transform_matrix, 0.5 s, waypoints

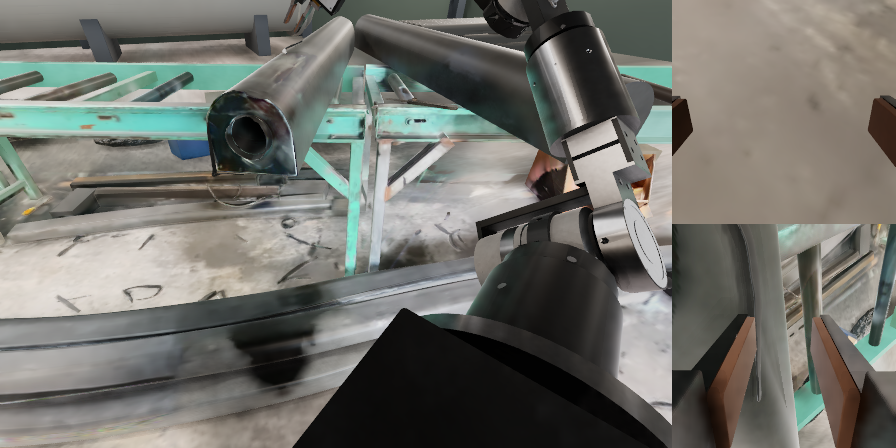R 733 -668 943, 63 6 -78, 72 33 61, 23. L 634 470 173, 74 2 -67, 1 -100 -1, 74. Base. Head -52 37. Camera 109 -46 1017, 50 -63 -60, -78 -63 1
right matrix: -0.294 0.722 0.626 0.733 0.942 0.329 0.063 -0.668 -0.160 0.608 -0.778 0.943; gripper: 0.023
left matrix: 0.674 0.011 0.739 0.634 -0.003 -1.000 0.018 0.470 0.739 -0.014 -0.673 0.173; gripper: 0.074
base: 0.000 0.000 0.000
head: -0.902 0.644

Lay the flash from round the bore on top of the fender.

right matrix: -0.350 0.761 0.547 0.720 0.901 0.433 -0.025 -0.547 -0.255 0.484 -0.837 0.941
base: 0.000 0.000 -0.003
head: -0.902 0.643
